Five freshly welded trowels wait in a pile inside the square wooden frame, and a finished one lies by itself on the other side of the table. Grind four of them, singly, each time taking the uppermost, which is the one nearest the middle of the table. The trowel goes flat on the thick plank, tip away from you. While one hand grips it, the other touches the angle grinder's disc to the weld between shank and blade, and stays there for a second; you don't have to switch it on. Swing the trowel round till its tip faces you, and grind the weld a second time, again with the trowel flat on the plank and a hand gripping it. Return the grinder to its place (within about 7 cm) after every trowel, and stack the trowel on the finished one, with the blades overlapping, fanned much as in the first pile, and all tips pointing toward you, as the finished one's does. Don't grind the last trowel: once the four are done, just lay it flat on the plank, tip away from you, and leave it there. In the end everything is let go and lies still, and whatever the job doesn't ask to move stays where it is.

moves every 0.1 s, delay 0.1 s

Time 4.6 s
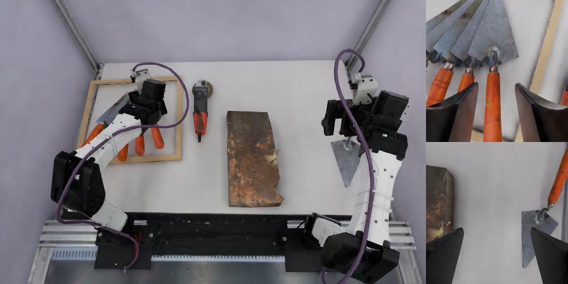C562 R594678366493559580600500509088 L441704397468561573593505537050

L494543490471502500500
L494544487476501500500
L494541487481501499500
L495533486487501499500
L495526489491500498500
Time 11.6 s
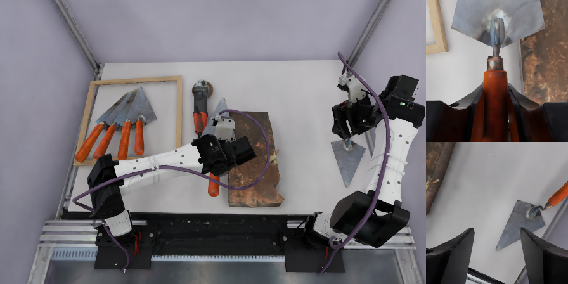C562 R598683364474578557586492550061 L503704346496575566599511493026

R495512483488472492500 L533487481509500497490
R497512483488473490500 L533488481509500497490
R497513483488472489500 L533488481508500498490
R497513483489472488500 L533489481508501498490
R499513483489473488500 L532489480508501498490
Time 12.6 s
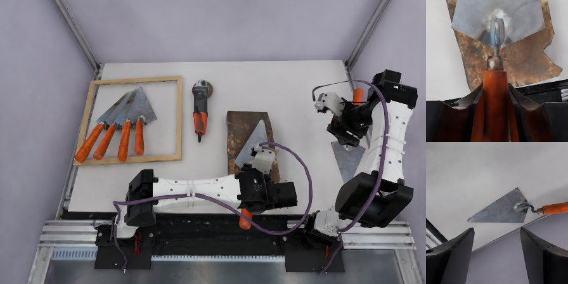C562 R600690360476593528542484589061 L528705324507575566598507481026

R498512485492483492500 L508507503504498499490
R497514483492483492500 L507511504501498500490
R498512483493484493500 L506512504499498499490
R497510484494486494500 L505509504498498498490
R497505487496490496500 L504511505498497499490
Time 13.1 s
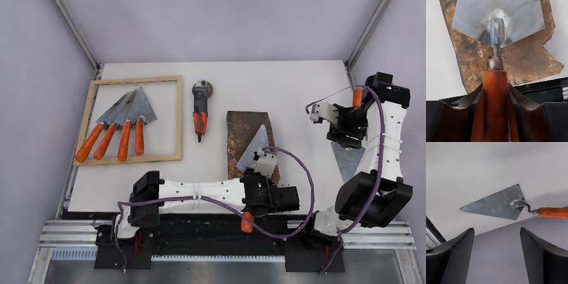C562 R601693358482596521524484596061 L530709322506577564598508481026

R496503489496494498500 L502512506498497500490
R496503490496496500500 L501514506498497501490
R495504490496497501500 L501514506497498501490
R495504490496497501500 L501514506497498501490
R495504490496498501500 L500515506497498502490
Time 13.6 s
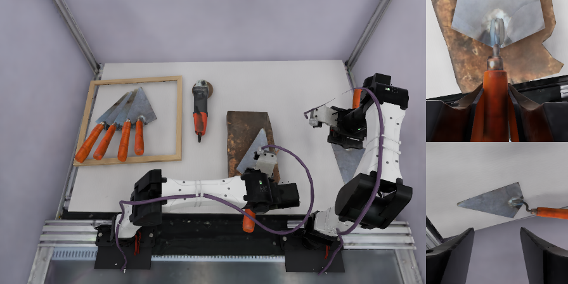C562 R602693358485597519518483597061 L530712322506580559598506482026

R496502492497499501500 L500513505498498502490
R497500494 L500510505
R498500496 L500507505
R499500497 L500504506
L500503506
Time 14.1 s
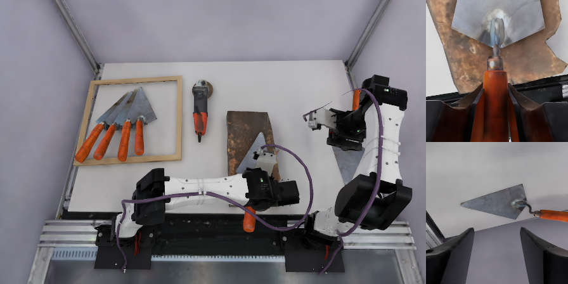C562 R601694356484597517517485598061 L530714322505583555598507482026

L500503507503499501490
L500502506503499501490
L500502506
L500500505
L500498504
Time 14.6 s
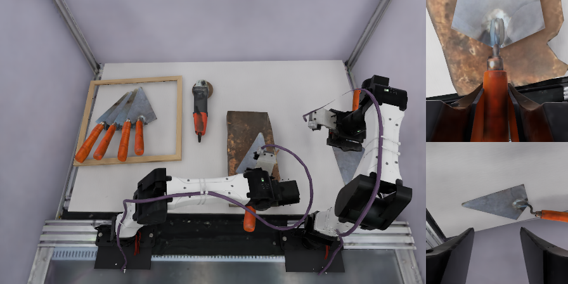C562 R601694356484597517517486598061 L530716322504583555598507483026

L499498504
L499498503
L499498502
hold
hold
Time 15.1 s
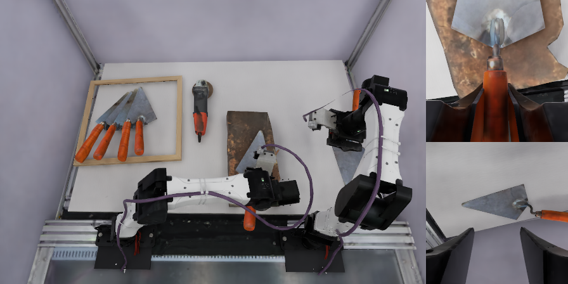C562 R601694356484597517517486598061 L530715324503582557598508483026

hold
hold
L500499499500500499521
L500499499500500499521
L500499499500500500520
L498501496
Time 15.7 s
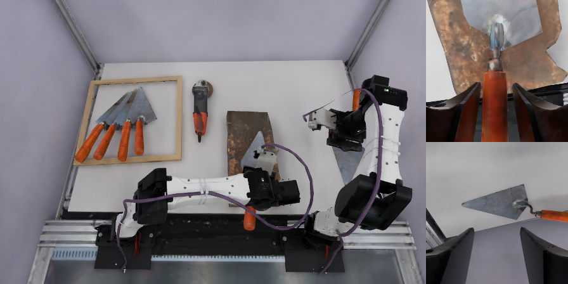C562 R601694356484597517517486598061 L531715325504580560598508484045

L498502495497501501500
L498502495496501501500
L498502495497501500500
L497489496497500500540
L497477497497500499540
L497461501498500497531
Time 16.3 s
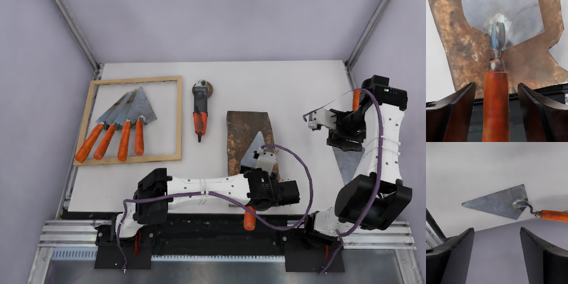C562 R601694356484597517517486598061 L530715324502581559598509484071

L499449504499500495500
L493450515501500495500
L486455524502500496500
L480467533503499497500
L480477539504499497500
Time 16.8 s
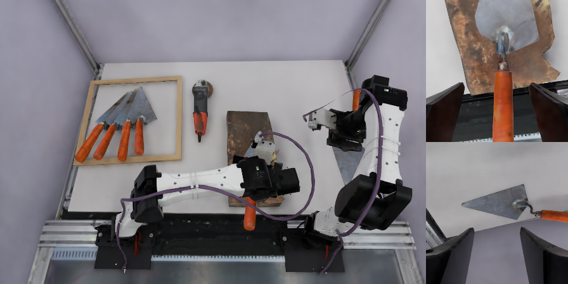C562 R601694356484597517517486598061 L528703329504581559599506485087

R489501495499493499500 L480487540504499498500
R478502490499486499500 L482495541505500498500
R467502485499479498500 L486496542506501497500
R463499481500475497500 L488495543507501496500
R463498479500474496500 L490492544508501494500
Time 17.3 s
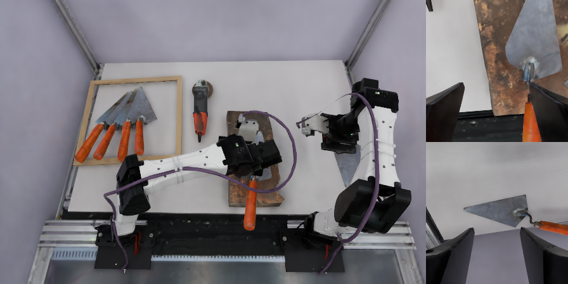C562 R594695353482597514504487599061 L518702344501579561599508489087

R464500478499473495500 L491490545508501494500
R465502478499473495500 L491490545508500494500
R466503478499473495500 L492490545508500495500
R467502478499474494500 L491491545508501495500
R467502479499474494500 L491492544508501495500
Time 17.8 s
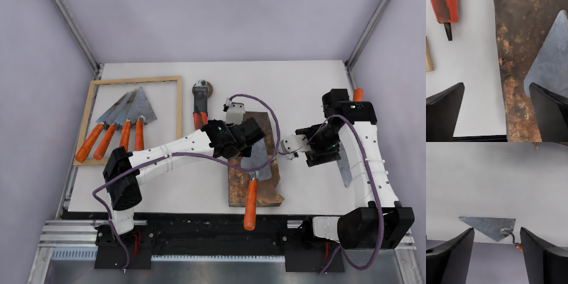C562 R578695346481598508470486594061 L510703360500576565599507492087

R467502479499474494500 L490491544508501495500
R468503479499475494500 L492490545508501494500
R469503479499475494500 L493490545508501494500
R469503479499475494500 L493490544507502494500
R469503480499476494500 L493491544507502494500
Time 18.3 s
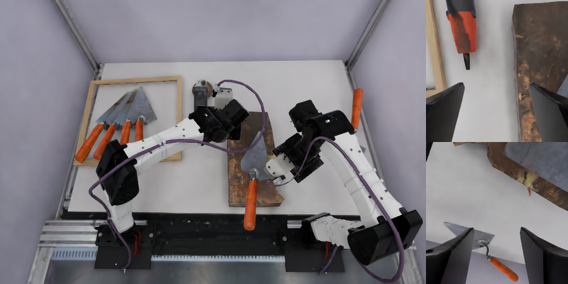C562 R562696339483599502438488578061 L502704376498572570600507496087

R470503480499476493500 L493492544507502495500
R470503481500477493500 L493494545507502495500
R470504481500477493500 L493496545507502496500
R470504483500478492500 L493499546507502496500
R470504484500479492500 L494503547506502497500
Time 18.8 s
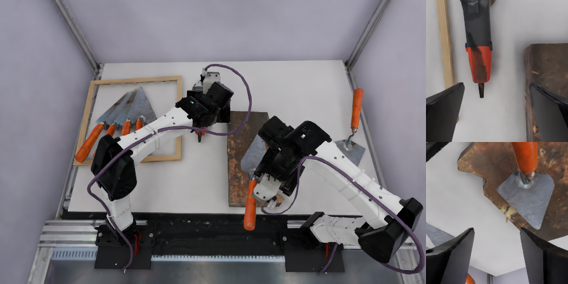C562 R547697330488599497414491551061 L494701391498567574600504499087

R469503485501479493500 L495506548506502497500
R468500487502479494500 L496507547506502497500
R477496494503486497500 L503502537506503497500
R481495498504489498500 L505495535507503496500
R486495500504491499500 L507492533507503495500
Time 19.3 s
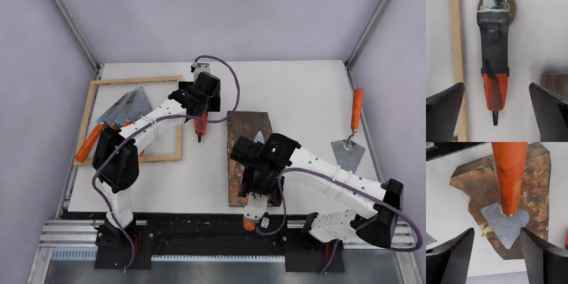C562 R535699323497600493403499525061 L486705404495565576600505502087

R484495500504490499500 L507491535507503495500
R484495499503491499500 L505492533507502495500
R488495502503494499500 L506492530506502496500
R492495504503496500500 L508492526506502496500
R495495505503497500500 L510491524506502496500
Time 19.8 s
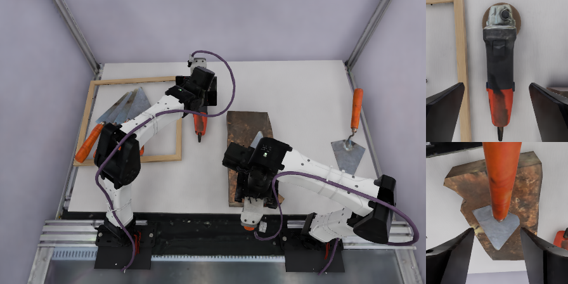C562 R532699321499600494401500517061 L484706411495563578600505502087

R496495505503498500500 L509492523506502496500
R496495505503498500500 L508492523505502496500
R496495505503498500500 L508492523505502496500
R497496504 L508492522505502495500
R498498502 L509493518505502496500
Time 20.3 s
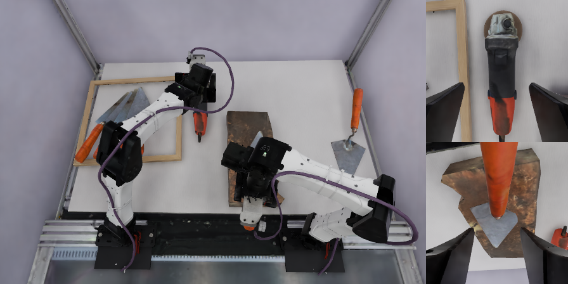C562 R531699322499600496401499516061 L483705415495562578600505502087

L511493516505502496500
L512493515505502496500
L512493514505502496500
L512493514505502496500
L512493514505502496500
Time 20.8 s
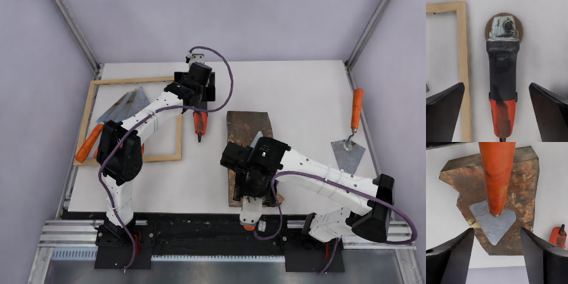C562 R530698322499600497401500515061 L482705416496562579600504502087

L510494512504502497500
L507495508503502497500
L504496504
L501498501
hold
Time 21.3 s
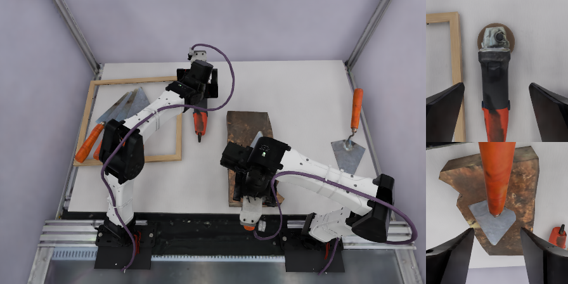C562 R530698322499600497401500515061 L485704419499558581600501500087

L498500499
L498500499
L498500499
L498500499
L499500499
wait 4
R501510503500501502494 L499513498494499501500
R501519507500501502494 L499526498489499501500
R502531509500501503495 L498540498484499501500
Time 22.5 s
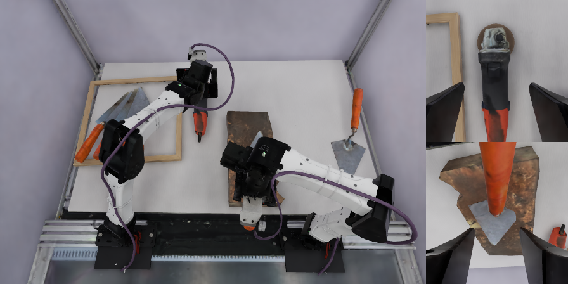C562 R531699322499600497401500515057 L485704419500559581600501500087

R502538510500501504500 L498554497480498500500
R499535508501501505500 L497561494481498500500
R495529506501500506500 L498558493484498499500
R493518504502500506500 L500541492489498499500
R494515503501500505500 L501534494494499499500
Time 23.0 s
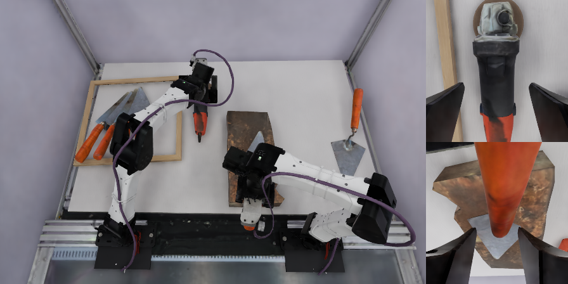C562 R532711324500600496401501516055 L484720420498572569600502501087

R497513502501501504500 L501532495496499499500
R499514501500501503500 L500534495497499499500
R500513501 L500536495496498499500
R500510501 L500535495497498499500
R500508501 L500531497497498499500
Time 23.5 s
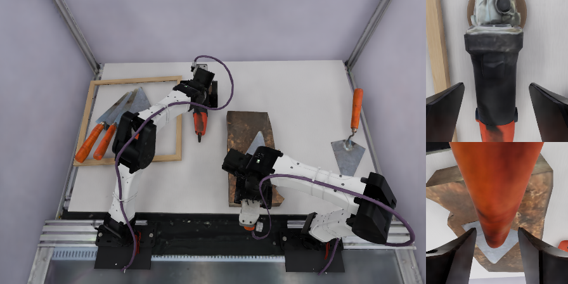C562 R531714325498600497401499515055 L485727419498574567600502501087

R501507500 L499528496
R502506499 L499525497
R503506499 L499526496
R503506499 L498527495
R502505499 L498526495497499500500
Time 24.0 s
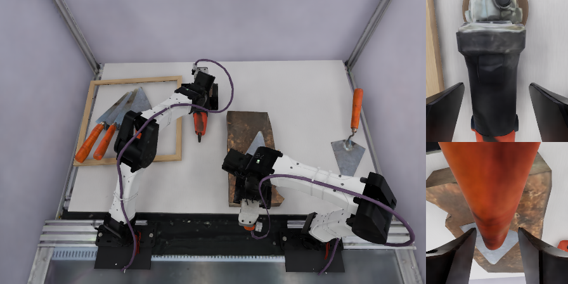C562 R531715325498600497401498516055 L485731420499574568600501501087

L497524494497499500500
L498520494497499500500
L497518495497498500500
L497517495497498500500
L497517495497498500500
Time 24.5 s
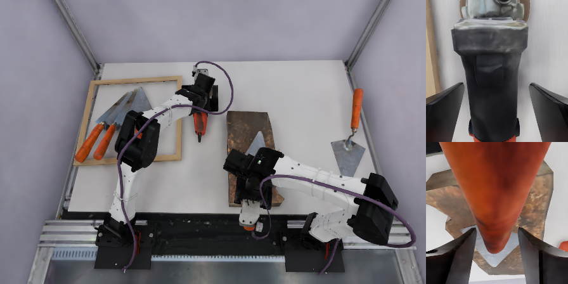C562 R531716325496600497401497516055 L485734420499574567600501501087

L497516494497499501500
L498512495
L499505498
hold
L501497501
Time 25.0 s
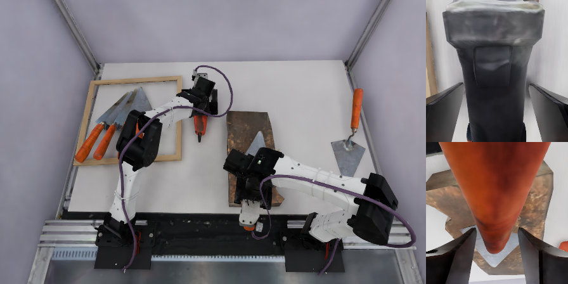C562 R531716325496600497401497516055 L484738418498576565600502502087

L501497501
L501497500
L501497500
L501497500
L501497501
L501498501
L501498501
L501497500
R501500500500500500460 L501497501501500500460
R501500500500500500460 L500498501501500500460
R501500500500500500460 L500498501501500500460
R500500501501499500476 L499498500501500500460
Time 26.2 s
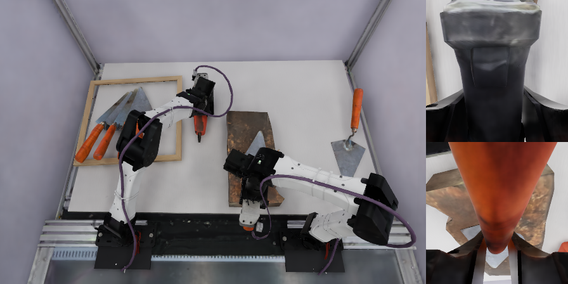C562 R531716325496600496401497516026 L485738418498576565600501502055

R500500501501499500476 L499498500501500500460
R500500501501499500476 L499498500501500500460
L499485500
L499473499
L500459497
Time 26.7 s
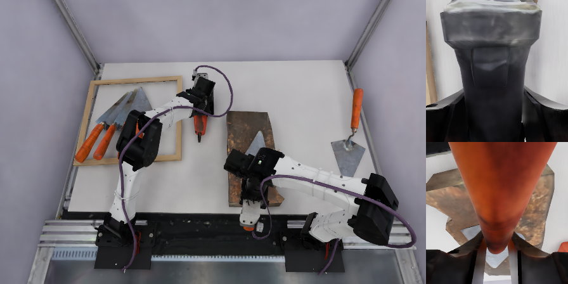C562 R531716325496600497401497516026 L485738418498576565600501502055

L499445495500502500490
L500432492499505500490
L501418492501508499490
L503419498505507498490
L506421505509506496490
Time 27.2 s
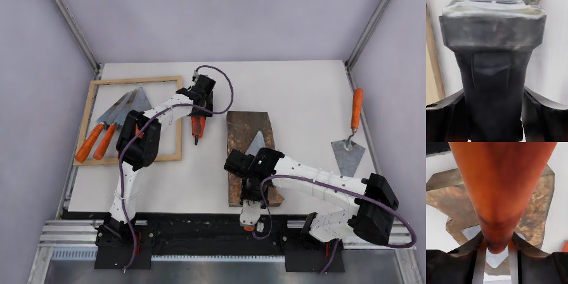C562 R531716325496600497401497516026 L483738413496583556600506498055

L508422512513504494490
L510422517515503493490
L510422518516502492490
L510422518516502492490
L510423520517502492490
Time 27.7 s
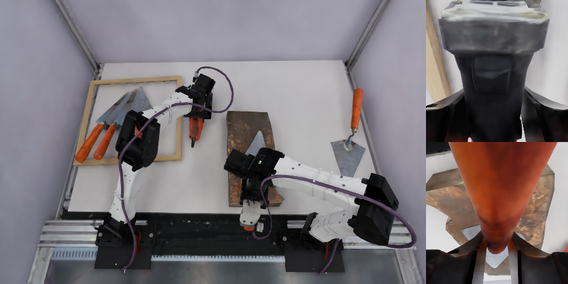C562 R531716325496600497401497516026 L482737410496586551599508495055

L511425523518501491490
L513428528520499490490
L513435529520498490490
L510434520517502492490
L507438510511506494490
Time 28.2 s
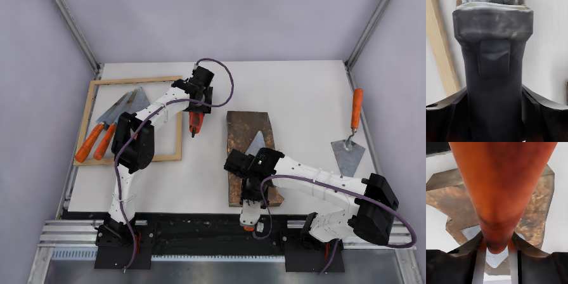C562 R531716325496600497401497516026 L483725411500584555600505492054

L506442500506511497490
L506449491502516499490
L508462481498521500490
L508474472496526501490
L511487467494529502490
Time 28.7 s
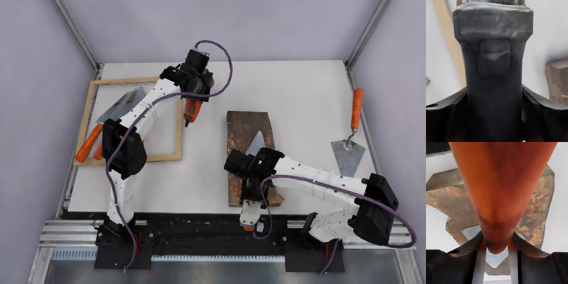C562 R531716325496600497401497516026 L484703409509580560598504479054

L514494466494531502490
L517500466494531502490
L518505465494532503490
L520510462493533503490
L521514459492534504490
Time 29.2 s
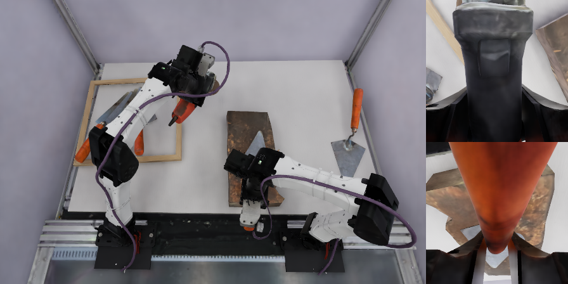C562 R531716325496600497401497516026 L484693398522583552587508451054

L521517458491534504490
L520517458491534505490
L520517458491534505490
L519517457491534505490
L519517456491534505490
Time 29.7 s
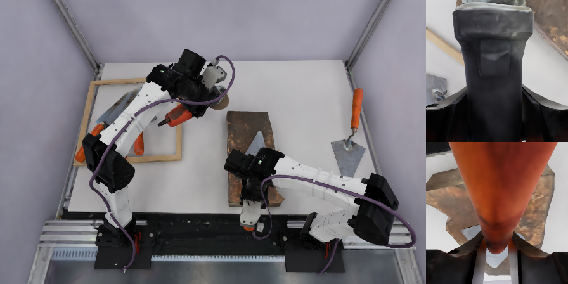C562 R531716325496600497401497516026 L487690386531586540564513424054

L519516455490534505490
L519516454490534505490
L519517454490534505490
L519521457490534505490
L519523460490534505490
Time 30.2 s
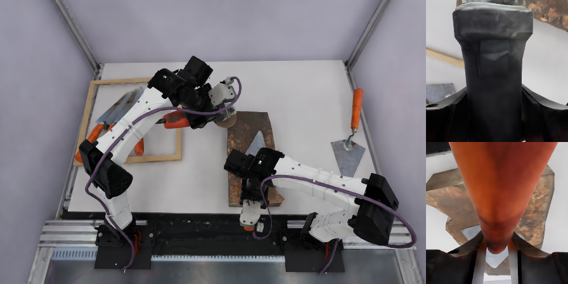C562 R531716325496600497401497516026 L490687373534590528532517407054

L519528466490531505490
L518532470490528505490
L517535472489526505490
L516538473489525505490
L513538476488519505490
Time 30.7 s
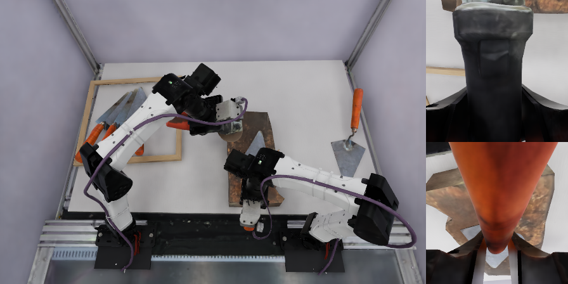C562 R531716325496600497401497516026 L494686367535592521502521402054

L512540475487518505490
L511540474486516505490
L511541474486516505490
L510540475486513505490
L510540474486514505490
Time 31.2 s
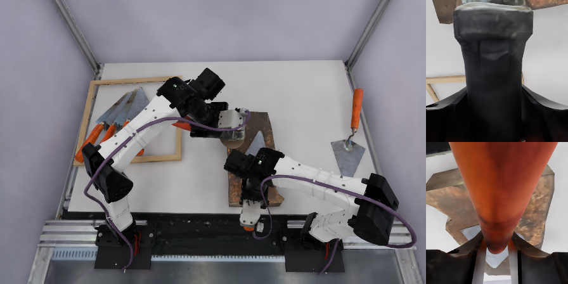C562 R531716325496600497401497516026 L496688365534592518486524404054

L510539474486514505490
L510540474486515505490
L508539475486512505490
L507538476485509504490
L506537478485507504490
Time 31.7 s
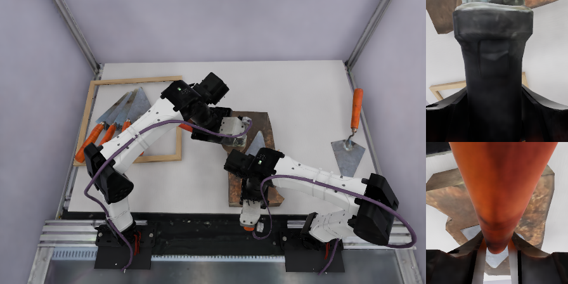C562 R531716325496600497401497516026 L498689363533593515475524406054

L505536479485505503490
L505535479485505503490
L505535479484505503490
L505532480485504503490
L506526484487504502490
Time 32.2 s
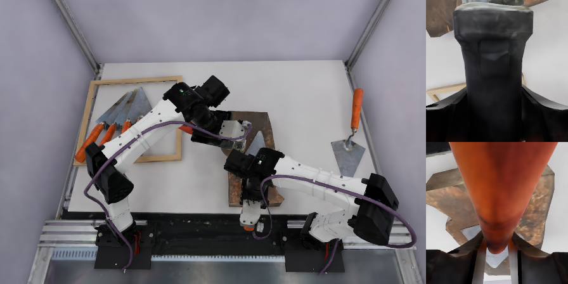C562 R531716325496600497401497516026 L497692361532594511472521406054

L506521488490503501490
L505518491492502502490
L502516494493501502490
L501511497496500502490
L499505498
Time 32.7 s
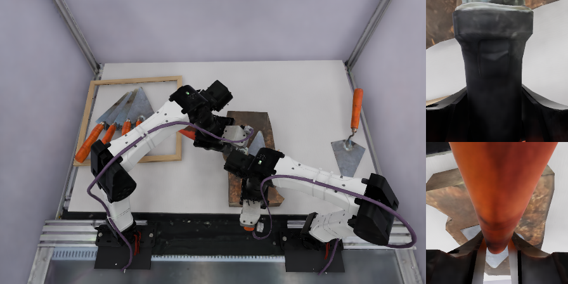C562 R531716325496600497401497516026 L499698358531595502469513406054

L498499499
L498497500
L498496500
L498497500
L499497500
L499497500
L499497500
L499497500
L499497500
L499497499
L502502497499500498490
L504507496498500496490
L506511494497500494490
L509513493497500492490
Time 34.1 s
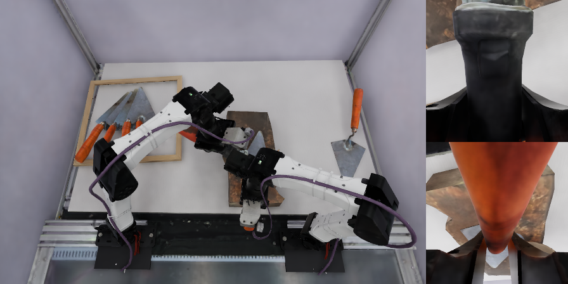C562 R531716325496600497401497516026 L500701357531595499469509406054

L511509493498500490490
L514508493499500488490
L516511493498500488490
L516511493497501489490
L516510494497501490490
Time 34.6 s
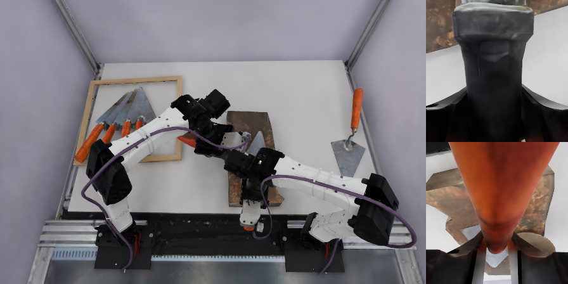C562 R531716325496600497401497516026 L500706355537593498470510405054

L514507495497501492490
L513506494497501492490
L513505494497501492490
L513506493497501492490
L512505493497501492490
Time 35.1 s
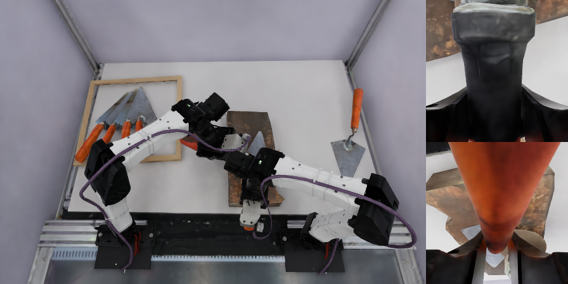C562 R531716325496600497401497516026 L502709354541591496470510405054

L511503494498501493490
L510502494498501494490
L509501495498501495490
L509501495498501495490
L509500495498501495490
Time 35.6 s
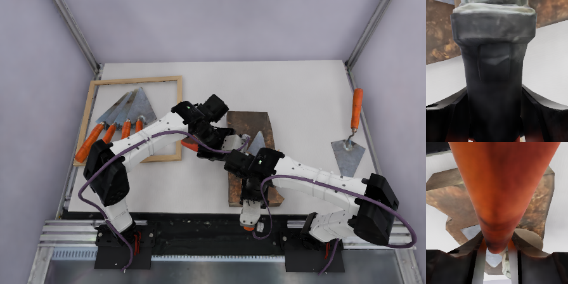C562 R531716325496600497401497516026 L503710354543590496471510405054

L509501495498501495490
L508500495498501496490
L507499496499501496490
L505497497
L504497499
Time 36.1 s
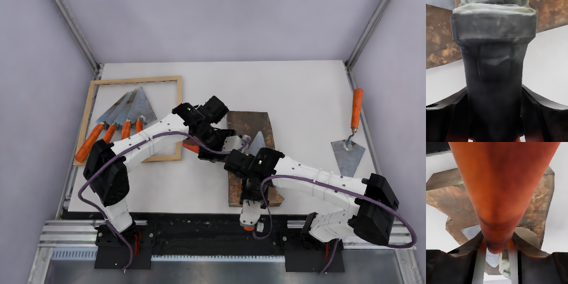C562 R531716325496600497401497516026 L504712353545589494471509405054

L503496500
L502496500
L501496501
L500496502
L500496503
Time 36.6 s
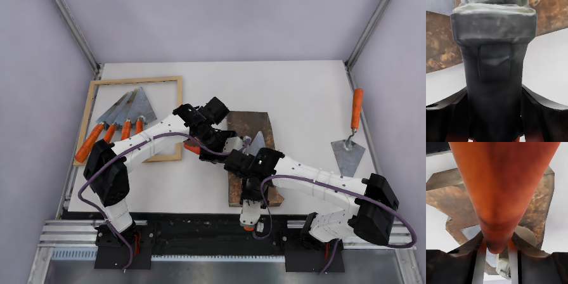C562 R531716325496600497401497516026 L505712352546588493470508405054

L500496503
L499496502
L499496502
L500496502
L500498502
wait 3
L499491508
L498482515
L489476520
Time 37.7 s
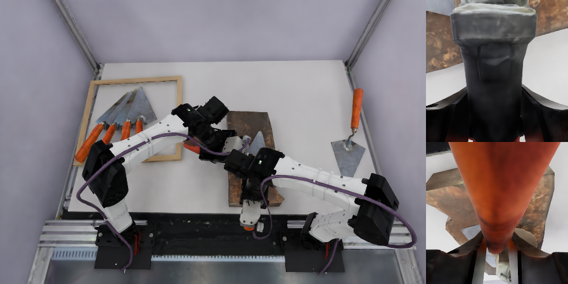C562 R531716325496600497401497516026 L505710352547588494470509405054

L481472526
L470483524
L460493518498502503490
R500487500500504500490 L455499508497502505490
R500475501499507500490 L454496501496502504490
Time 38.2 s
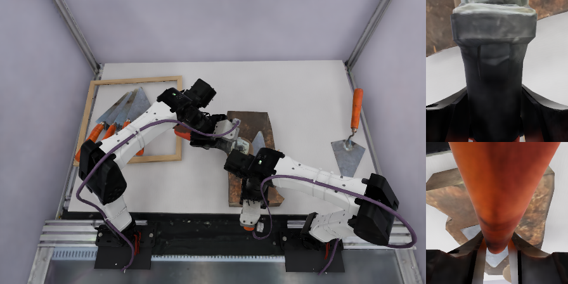C562 R531716325496600497401497516026 L497702362549587498474512404054

R500473507499515500490 L456492494496498502490
R499473513500522501490 L456489489496494501490
R501481516500528501490 L456491480494488502490
R503487517499530500490 L457495475492484503490
R503488517500531500490 L458498472490480504490
